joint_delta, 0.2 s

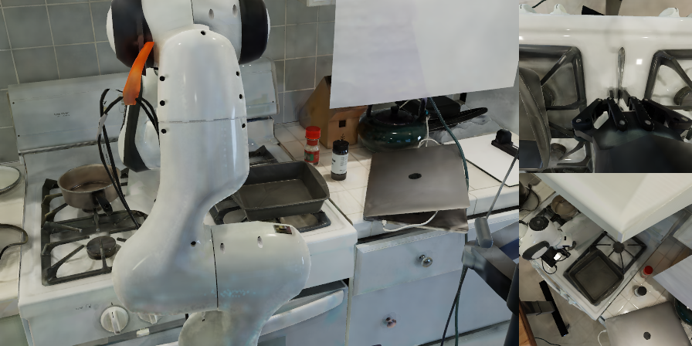R joints 9 20 3 -130 -3 150 -4, 525 113 5, 0 0 -100, -33 94 0, 25. Camera -571 -57 748, 88 -1 -48, -1 -100 0

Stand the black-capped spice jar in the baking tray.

R500496501496500500505499
